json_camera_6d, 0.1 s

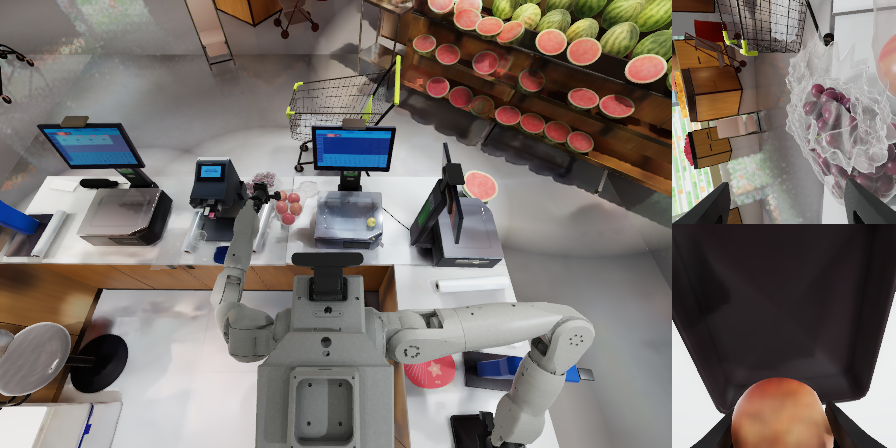R 558 835 1063, 6 68 74, 100 0 -9, 43. L -379 -198 1541, 10 -55 83, -1 83 55, 59. Camera 1471, -1 -48 -88
{"right": {"position": [0.558, 0.835, 1.063], "rotation": [0.063, -0.738, 0.672, 0.996, 0.004, -0.089], "gripper": 0.043}, "left": {"position": [-0.379, -0.198, 1.541], "rotation": [0.995, 0.064, -0.074, -0.013, 0.834, 0.552], "gripper": 0.059}}

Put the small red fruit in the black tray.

{"right": {"position": [0.559, 0.844, 1.056], "rotation": [0.069, -0.728, 0.683, 0.996, 0.014, -0.086], "gripper": 0.032}, "left": {"position": [-0.379, -0.198, 1.541], "rotation": [0.995, 0.064, -0.074, -0.013, 0.833, 0.553], "gripper": 0.060}}
